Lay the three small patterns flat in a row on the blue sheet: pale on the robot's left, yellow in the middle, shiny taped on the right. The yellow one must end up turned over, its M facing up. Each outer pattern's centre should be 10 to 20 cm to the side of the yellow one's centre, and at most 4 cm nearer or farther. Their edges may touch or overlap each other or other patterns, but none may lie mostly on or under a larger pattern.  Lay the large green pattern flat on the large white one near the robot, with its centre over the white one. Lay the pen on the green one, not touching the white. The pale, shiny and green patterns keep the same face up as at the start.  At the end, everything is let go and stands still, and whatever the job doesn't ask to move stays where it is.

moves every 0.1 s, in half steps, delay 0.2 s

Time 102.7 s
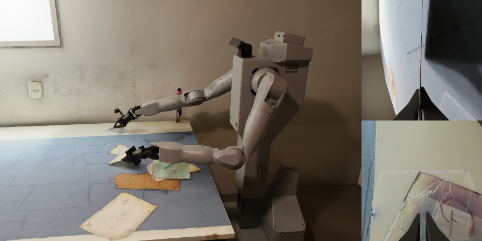C520 R377717794419558506508501600006e528665794 L413713657415542532539591486002e568696631 E500560

L493508505500500498521
L500508502498500498516
L500506504499500494529
L500508502497500492520
L498502504497500492528
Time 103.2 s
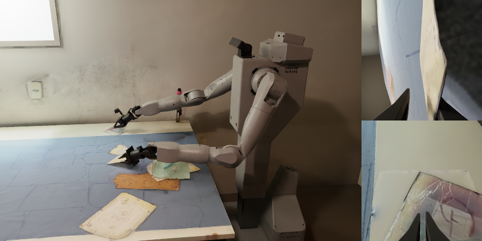C520 R377717794419558506508501600006e528665794 L411715658416544532541590485028e565695632 E500560

L498502504497500492519
L508502499499500492520
L519502496499500494511
L535498490500498498506
L550500481e546522467
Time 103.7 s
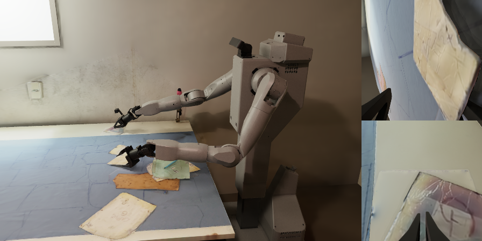C520 R377717794419558506508501600006e528665794 L412715658420551531547586481067e565694632 E500560

L555492478e548520461
L549476471
L532468481
L519468492
L510484497
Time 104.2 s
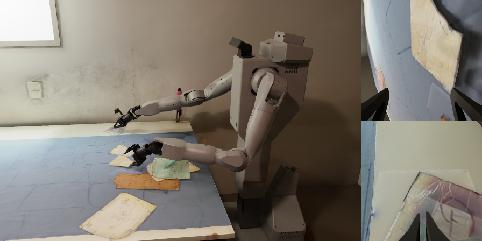C520 R377717794419558506508501600006e528665794 L422711655420552530549585481070e573697626 E500560

L504496500
L502506500
L502508500
L502506500
L502506500
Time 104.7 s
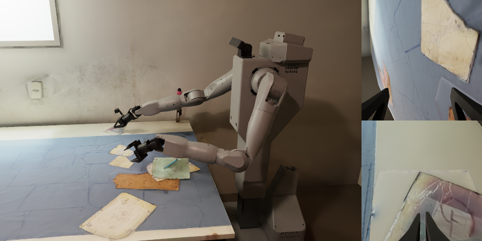C520 R377717794419558506508501600006e528665794 L423705655419551531547586481070e574698625 E500560

L502506500
L502506500
L502506500
L500504500
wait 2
R502512500 L517496494504496496500
R502522500 L534492487511494493500
R506538499 L569482477525486491500
